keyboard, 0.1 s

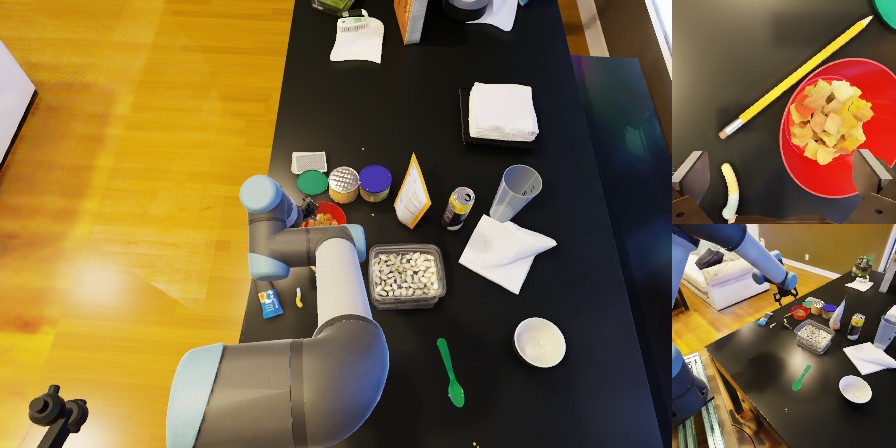R -89 1018 504, 19 96 20, 68 -28 68, 85. Camera 1116, 0 89 46, 100 0 0

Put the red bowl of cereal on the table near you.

> d1 f6 w1 x40
